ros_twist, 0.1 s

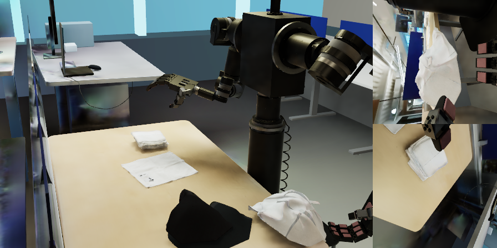R 351 -474 256, 93 2 -37, 1 -100 -1, 117, tips -37 84 167, 69 210 227, 65 238 202, 65 257 170. L -61 535 17, 80 48 -36, -21 78 59, 94, tips -27 -95 162, 11 -194 197, 6 -219 172, 5 -236 141. Camera 1034 1673 948, -32 -88 -34, -94 34 0

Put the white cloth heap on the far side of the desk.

right_twist: {linear: {x: 0.000, y: 0.000, z: 0.000}, angular: {x: 0.00, y: 0.00, z: 0.00}}
right_gripper: {position: 0.117}
right_thumb: {thumb_x: 0.000, thumb_y: 0.000, thumb_z: 0.000}
right_index: {index_x: 0.000, index_y: 0.000, index_z: 0.000}
right_middle: {middle_x: 0.000, middle_y: 0.000, middle_z: 0.000}
right_ring: {ring_x: 0.000, ring_y: 0.000, ring_z: 0.000}
left_twist: {linear: {x: 0.072, y: -0.105, z: -0.127}, angular: {x: -0.18, y: -0.53, z: 0.28}}
left_gripper: {position: 0.094}
left_thumb: {thumb_x: 0.000, thumb_y: 0.000, thumb_z: 0.000}
left_index: {index_x: 0.000, index_y: 0.000, index_z: 0.000}
left_middle: {middle_x: 0.000, middle_y: 0.000, middle_z: 0.000}
left_ring: {ring_x: 0.000, ring_y: 0.000, ring_z: 0.000}
